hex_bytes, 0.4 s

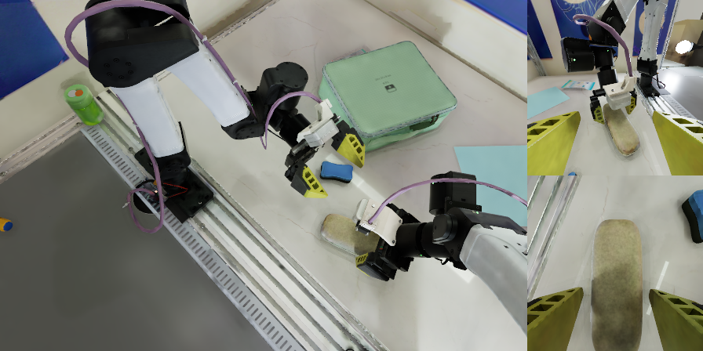R 214 656 169, -44 87 21, 44 1 90, 77. L 143 537 252, 64 8 -76, -76 0 -64, 85. Camera 692, 1 90 43, 100 -1 0

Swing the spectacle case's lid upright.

8027FD8037FE8097FF4D780080080080080080017D
